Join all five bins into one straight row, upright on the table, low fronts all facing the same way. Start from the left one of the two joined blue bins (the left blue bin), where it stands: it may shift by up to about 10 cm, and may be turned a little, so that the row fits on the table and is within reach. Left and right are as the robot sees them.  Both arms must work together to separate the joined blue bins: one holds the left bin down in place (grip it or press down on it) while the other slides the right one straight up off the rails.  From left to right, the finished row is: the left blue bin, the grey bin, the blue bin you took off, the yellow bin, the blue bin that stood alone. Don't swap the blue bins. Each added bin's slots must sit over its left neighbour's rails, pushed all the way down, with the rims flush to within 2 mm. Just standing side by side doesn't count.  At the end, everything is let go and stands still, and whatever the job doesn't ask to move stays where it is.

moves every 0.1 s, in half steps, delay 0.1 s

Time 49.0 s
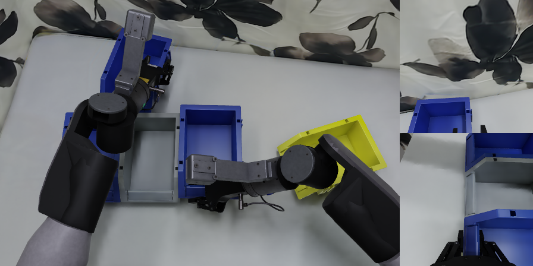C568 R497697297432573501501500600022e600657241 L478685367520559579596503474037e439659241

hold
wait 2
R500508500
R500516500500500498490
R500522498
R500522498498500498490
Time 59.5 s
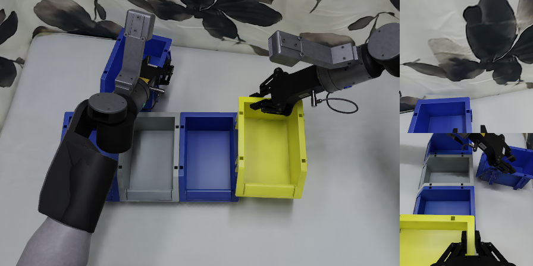C568 R528673336429571500502502600012e609631264 L478685367520559579596503474037e439659241

R525498510e507476510
R510498505e502490504
hold
hold
hold
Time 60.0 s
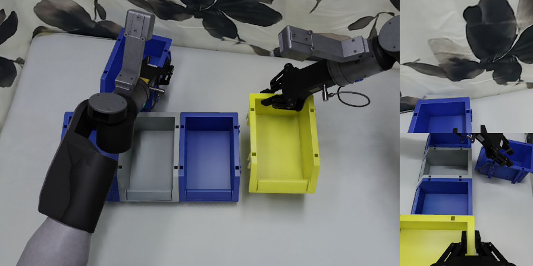C568 R532673338430572500502502600012e610627265 L478685367520559579596503474037e439659241

hold
R498516502e492504503
R494548504e482514503
R492560503e478518504
R494538498e486512503
R496512500
hold
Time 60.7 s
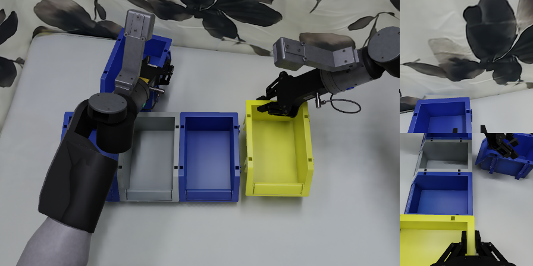C568 R531681338430572499501503600012e608629265 L478685367520559579596503474037e439659241

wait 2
R494504502
R488504501
R488504501
R490506501e499484510
R494508500e503480510
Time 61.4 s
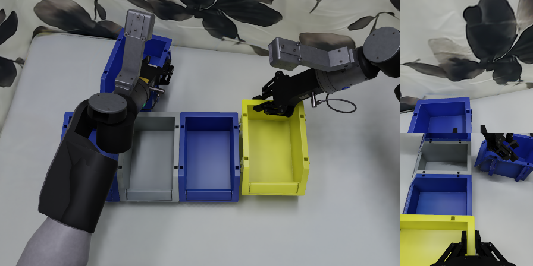C568 R528682338429571499502503600012e608629266 L478685367520559579596503474037e439659241

R502508500
R502508502
R500510500
R500512500
R500514500e498488506
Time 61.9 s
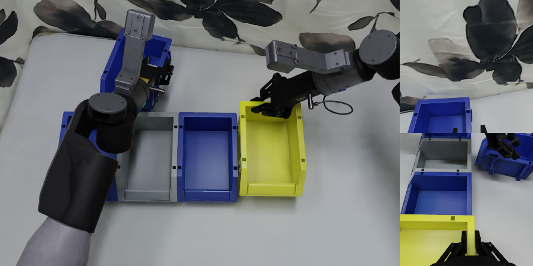C568 R528683339430571499501502600012e608627267 L478685367520559579596503474037e439659241

R500516500e501486508
R506510502
R504502502
hold
hold
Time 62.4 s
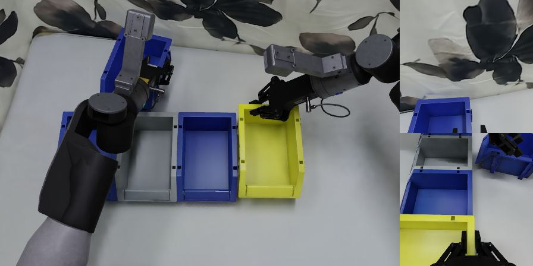C568 R528686338430571499501502600011e608626267 L478685367520559579596503474037e439659241

R502508502500500498490
R502516500
R502522500502500498490
R500524500
R498524498500500496490
R500524498e498494504
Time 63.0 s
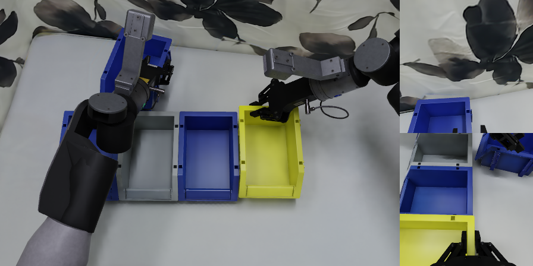C568 R528689339431572500501501600011e607627267 L478685367520559579596503474037e439659241

R500524496502500498490e498494504
R502522498
R500520498500500496490
R500518498
R500516498
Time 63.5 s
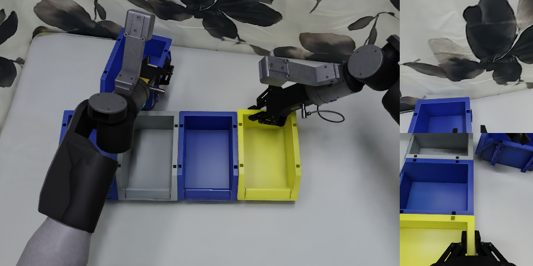C568 R528694339432574501501500600011e607627268 L478685367520559579596503474037e439659241

R500516498502500498490
R500516496
R500514496
R500512496
R500516496
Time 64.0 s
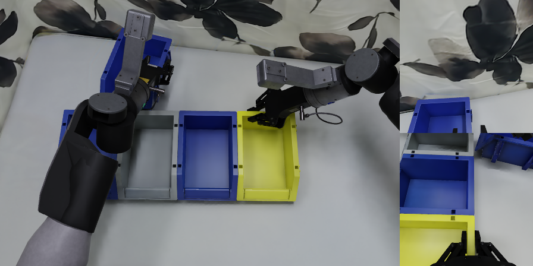C568 R528695339433574502502499600011e607627268 L478685367520559579596503474037e439659241

R500514496e500494504
R502512496e500494504
R504512496
R504512494
R504512494
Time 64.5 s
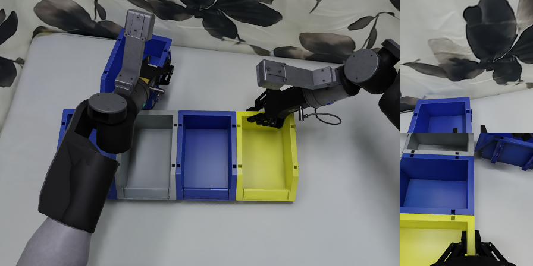C568 R527696339432573502502499600012e606626268 L478685367520559579596503474037e439659241

R502510496
R502510496
R504512494
R502508496500500498514
R500504498500500498508
R500504498500500500509
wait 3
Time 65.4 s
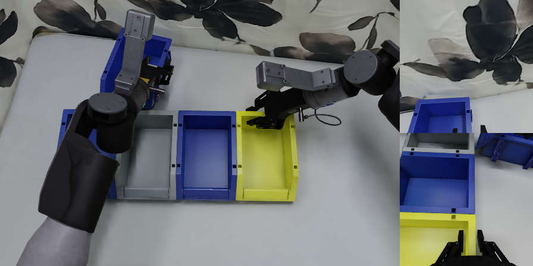C568 R528697339433574502502499600022e607626268 L478685367520559579596503474037e439659241

hold
hold
R500454500494498502517
R500408500490498507517
R499428508496500506511
R500476506
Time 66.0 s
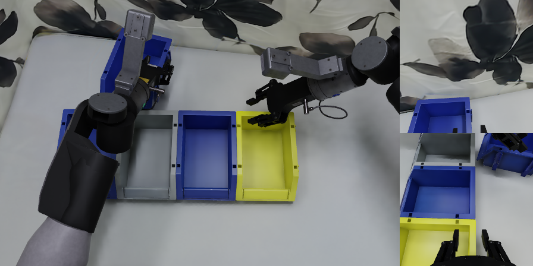C568 R528685339430571499501503600038e608624269 L478685367520559579596503474037e439659241

hold
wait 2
L503508508
L505516518
L506520522
L506516524
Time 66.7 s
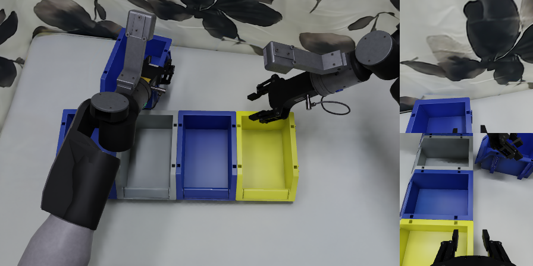C568 R528685339430572499501503600038e608623269 L479688370520559579596503474037e440659242

L505510516
L505514512500500500490
L503520512500500500490
L503526512500500502493
L503526508
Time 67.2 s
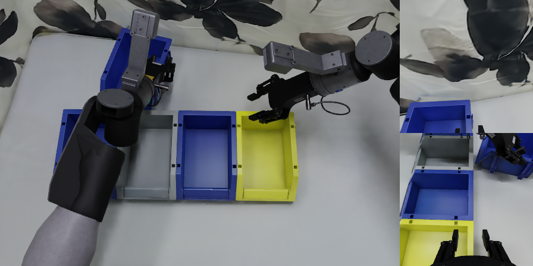C568 R528685339430572498501503600038e608623269 L480692373519559579597503474028e442658244

L502528502
L500524500
L502514500498502500472
L502506500498502500472
L500502500500500500484
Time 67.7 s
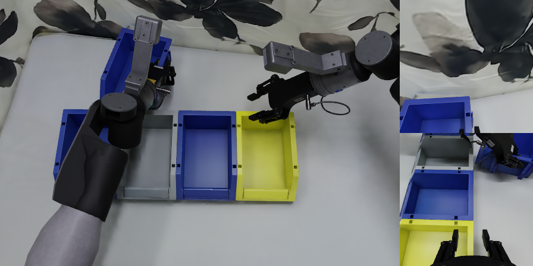C568 R528685339430572498501503600038e608623269 L480696374520559578596503474010e442658245

L500500500500500500491
L500500500500500500491
L500500500500500500491
L498482504
L494464506
L519448511502492500491
L541444511502484500491
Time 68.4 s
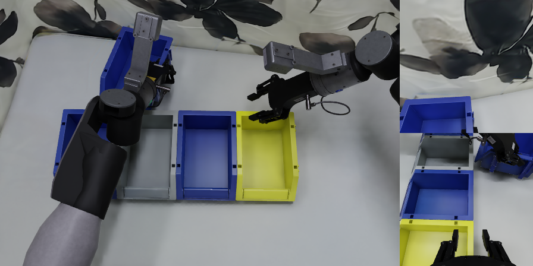C568 R528685339430572498501503600038e608623269 L479692374516560578597504477010e445658246

L567444505502484498491
L563442505504484498491
L538462505504492498491
L516482505
L496494504
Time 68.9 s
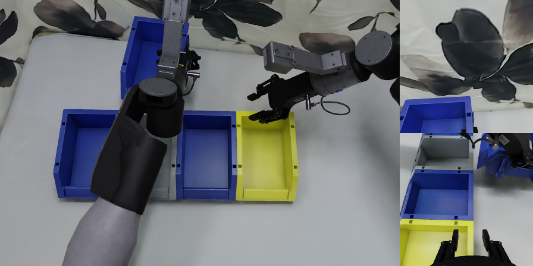C568 R528685339430572498501503600038e608623269 L491683375510559580599503486010e456659248

L496496502
L496496502
L496496502
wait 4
L500480500
L500460500
L502466502
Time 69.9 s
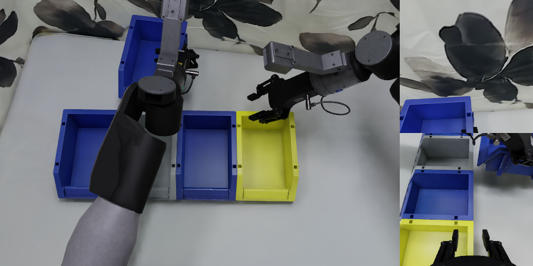C568 R528685339430572498501503600038e608623269 L490680375509559580599504486010e456659249

L504486502
hold
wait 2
L514508503e504498506
L545526509500496498491e507490516
L567552509502492498491e508484527
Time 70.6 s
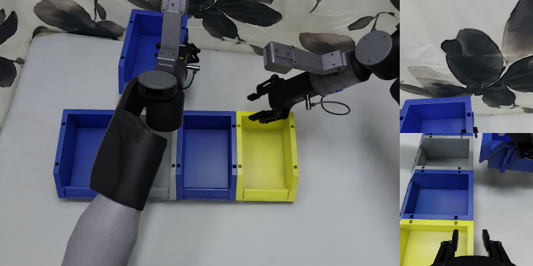C568 R528685339430572498501503600038e608623269 L494680376508558581599502489010e457657251

L560572501500486502491e508480529
L532578494496482504491e508480529
L512554495496488506491e506486522
L500524498498496504491e503492510
L500504502
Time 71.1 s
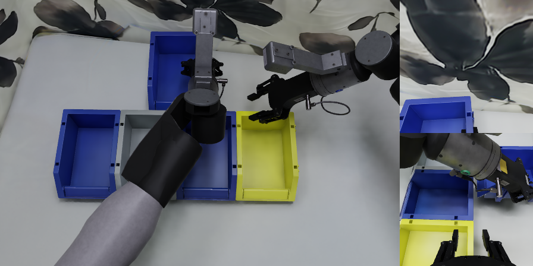C568 R528685339430572498501503600038e608623269 L502694376498559580600503500010e459654256

hold
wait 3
L500512500
L500522498
L500522498
L500512498500500500514
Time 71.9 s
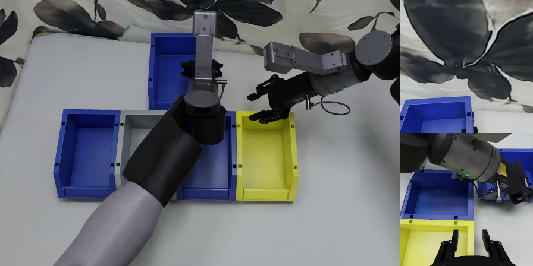C568 R528685339430572498501503600038e608623269 L502696376499559581600503500010e459654256

L500506498500500500511
L500504498500500500508
L500504496
L500504496
L500504496
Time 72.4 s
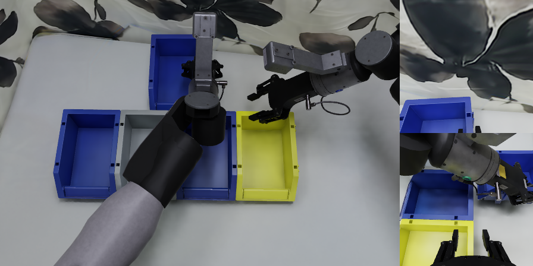C568 R528685339430572498501503600038e608623269 L502696376499559581600502500020e459654256

hold
L500454500500500502518
L500406500500500502518
L502422506502500498511e485486515
L501466508e487490511
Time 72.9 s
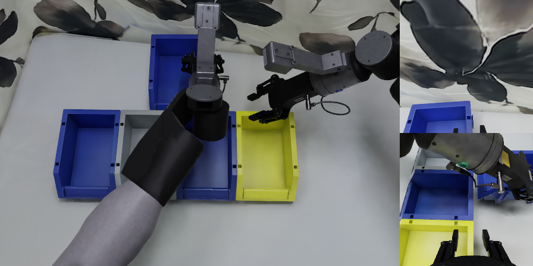C568 R528685339430572498501503600038e608623269 L502685375499559581600502500037e458654257

L496496502
hold
L496498502502502500500e494500500
L488496507504504500500e480498500
L475492512506508502500e464496501
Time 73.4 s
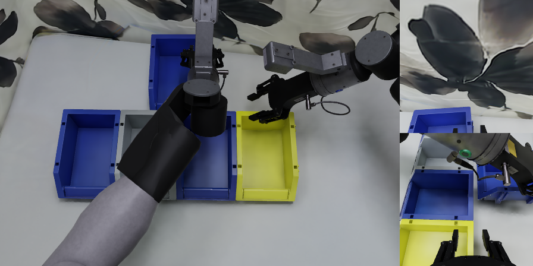C568 R528685339430572498501503600038e608623269 L501685376500558581600503498037e454652258

L461488515506514502500e446492498
L449480516508518501500e430486497
L439476513508520503500e417480492
L432476505508524505500e409474487
L427476495507528508500e400466481
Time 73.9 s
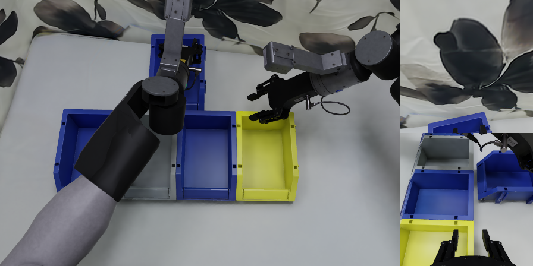C568 R528685339430572498501503600038e608623269 L490681379514553583598504480037e437648255

L425478484505532510500e396456476
L426476469501534510500e395448468
L422480452497532510500e399440459
L421484436495532512500e402432453
L424490421491534513500e412428446
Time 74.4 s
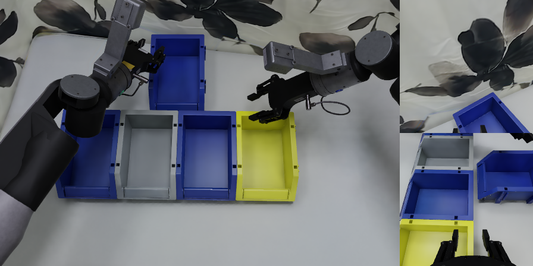C568 R528685339430572498501503600038e608623269 L472677368536556575586511451037e413635247

L427492411487532511500e422424444
L429492403485528511500e433424441
L434492397481526509500e443424440
L440494398481524507500e456428443
L445492404482520507500e466434446
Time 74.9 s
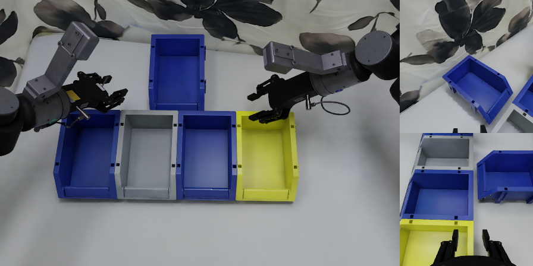C568 R528685339430572498501503600038e608623269 L456676342549569553569506428037e396617233

L453494411482516507500e474444452
L464492426486512505500e483454459
L474494446490508503500e490466471
L485496467494506502500e495480482
L495498486e498492494
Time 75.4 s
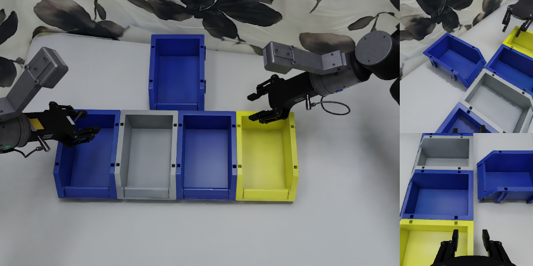C568 R528685339430572498501503600038e608623269 L448675325551577539561500421037e391606224

hold
hold
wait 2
R498500502e498500502
R490498507502502502500e496500502
R479494516504504504500e494502502
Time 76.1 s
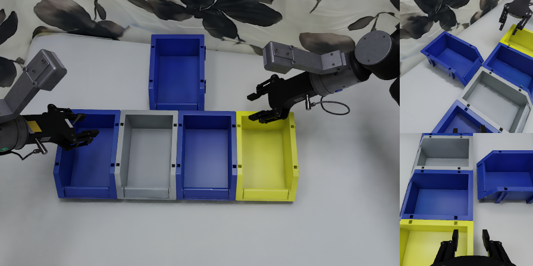C568 R527685339430571499502503600038e607623269 L448674325551577539560500420037e391606223

R468490522509508507500e492504505
R456488529511512511500e490504505
R452488534509512511500e486506505
R445484536509514513500e481508507
R439478545511520515500e482510505
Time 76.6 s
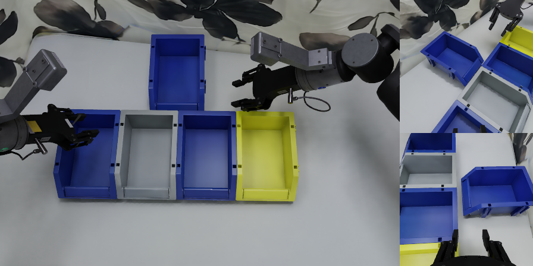C568 R516682348424564513513495599038e605624270 L448674325551577539560500420037e391606223

R439476547513522515500e480510505
R437474545511522517500e478510506
R439472547509526517500e477510508
R443474548509528517500e474512506
R447474546507530518500e472512506
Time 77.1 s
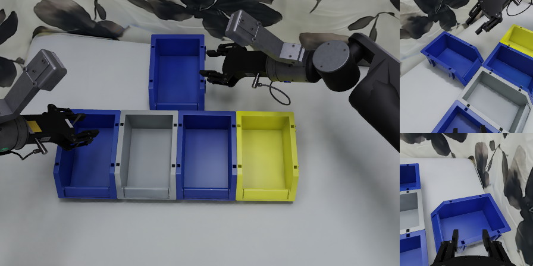C568 R502674362422549539538489592038e599627272 L448674325551577539560500420037e391606223

R453476546505532518500e472512506
R459478543505534516500e470512506
R467482539503536516500e470512504
R472486532499536514500e468512504
R480494528497536512500e468512504
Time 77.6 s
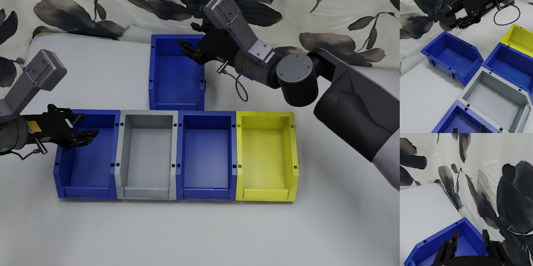C568 R494668375434537565568494573038e592629273 L448674325551577539560500420037e391606223

R486500521495536510500e468512502
R493508515493536509500e468512502
R498514506490536507500e470512502
R504520500490534505500e470510500
R505524492488532503500e472510500
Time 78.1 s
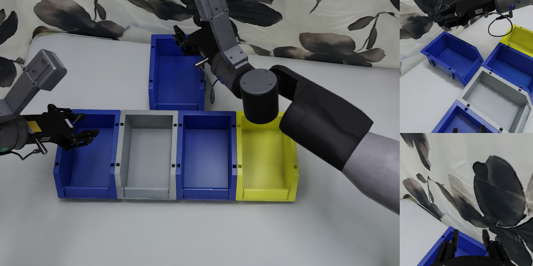C568 R494671380457538582589504545038e584632274 L448674325551577539560500420037e391606223

R509528485486532501500e472510500
R508528479486530501500e472508500
R510530473486528499500e474508498
R512528471488526497500e476508498
R508528467488522497500e478506498
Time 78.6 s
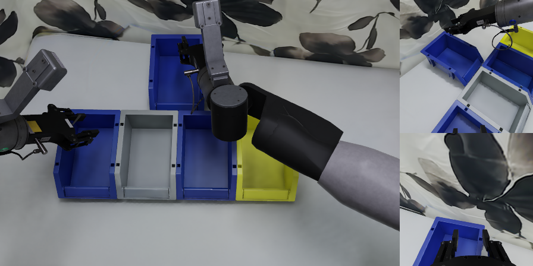C568 R499678375482549585598507516038e578634274 L448674325551577539560500420037e391606223

R508526467488518495500e480506498
R508522469490516495500e484504497
R508518473490514497500e486504499
R506514477492510497500e490504499
R505510482494508498500e492502499
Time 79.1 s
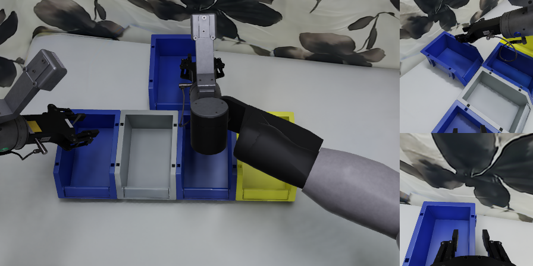C568 R502684368497558582600504502038e574635274 L448674325551577539560500420037e391606223

R501506488e494502498
R500500496e498500500
hold
hold
hold
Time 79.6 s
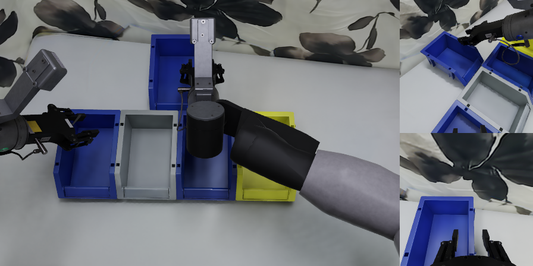C568 R502685366498559581600504500038e572635274 L448674325551577539560500420037e391606223

hold
R501514520
R503530538
R505538536500500498490
R504538524500500498490
R501538510500500498493
R502540502
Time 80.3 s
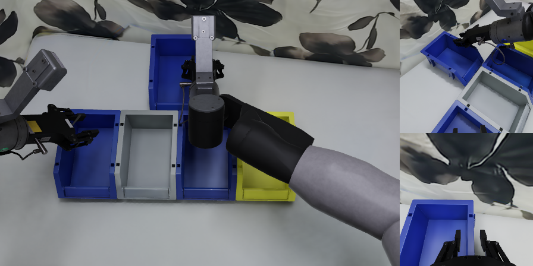C568 R503693373498559581600503500029e568635273 L448674325551577539560500420037e391606223

R500526498500500500472
R500510498500500500472
R498502500500500500484
R500500500500500500491
R500500500500500500491
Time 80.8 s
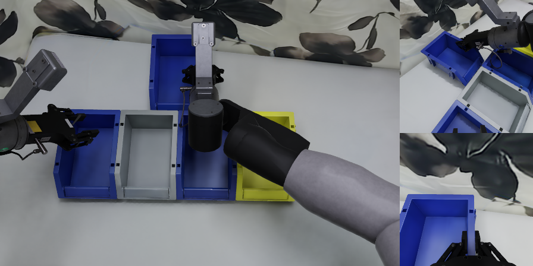C568 R503696373498559581600503500011e567636273 L448674325551577539560500420037e391606223

R500500500500500500491
R500484500
R500466500
R500432502
R500408504
R498398506
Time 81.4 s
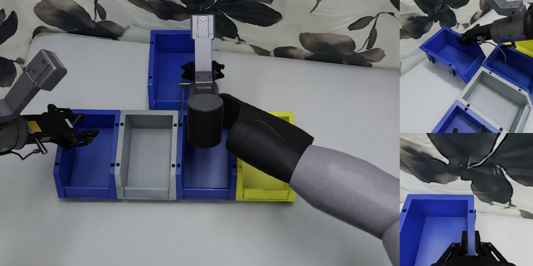C568 R503686372499560580600503500011e569634274 L448674325551577539560500420037e391606223

R498398506
R500438504
R500474504
Re502490504
Re502490504
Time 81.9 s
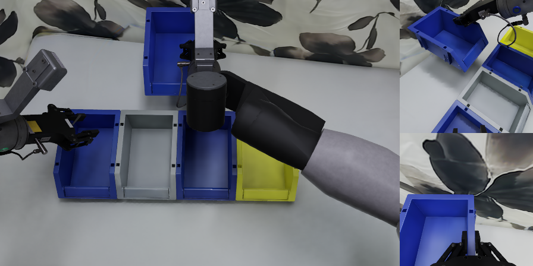C568 R502674372498560580600503500011e572629277 L448674325551577539560500420037e391606223

R500494504
hold
hold
hold
hold
